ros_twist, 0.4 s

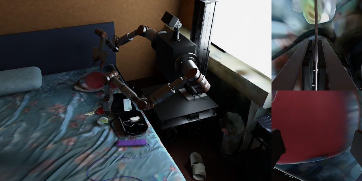R 467 -455 205, 27 2 -96, 59 -79 15, 72. L 518 112 115, -1 -1 -100, -46 -89 1, 5. Camera 821 1538 1290, -28 -78 -56, -94 34 0

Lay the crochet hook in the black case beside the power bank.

right_twist: {linear: {x: 0.000, y: 0.000, z: 0.000}, angular: {x: 0.00, y: 0.00, z: 0.00}}
right_gripper: {position: 0.072}
left_twist: {linear: {x: -0.105, y: -0.194, z: -0.006}, angular: {x: 0.00, y: -0.01, z: -1.29}}
left_gripper: {position: 0.000}
